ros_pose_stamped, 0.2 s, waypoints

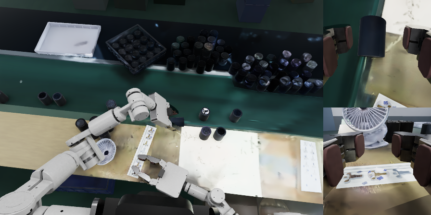R 329 143 63, 37 93 -5, 93 -37 -3, 56. L 590 -65 86, 17 -47 -87, -98 -15 -11, 99. Camera 19 -8 1278, 48 3 -88, 8 -100 1
right_pose: {position: {x: 0.3292, y: 0.1432, z: 0.0630}, orientation: {x: -0.608, y: -0.397, z: -0.562, w: 0.396}}
right_gripper: {position: 0.0558}
left_pose: {position: {x: 0.5899, y: -0.0648, z: 0.0864}, orientation: {x: 0.725, y: -0.638, z: 0.227, w: 0.124}}
left_gripper: {position: 0.0990}

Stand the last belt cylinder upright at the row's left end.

right_pose: {position: {x: 0.3290, y: 0.1433, z: 0.0632}, orientation: {x: -0.608, y: -0.397, z: -0.562, w: 0.396}}
right_gripper: {position: 0.0559}
left_pose: {position: {x: 0.5975, y: -0.0521, z: 0.0831}, orientation: {x: 0.733, y: -0.654, z: 0.176, w: 0.067}}
left_gripper: {position: 0.1019}
